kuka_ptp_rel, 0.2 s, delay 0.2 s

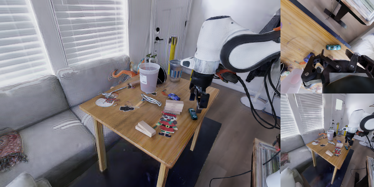R joints 6 -21 -2 -141 -1 120 -27, 426 29 49, 1 0 -100, -55 84 -1, 88. Camera 339 587 433, 47 -71 -53, -83 -56 1

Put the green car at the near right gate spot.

PTP_REL {A1 -0.02, A2 0.50, A3 -0.22, A4 -0.79, A5 0.52, A6 1.34, A7 -0.18}
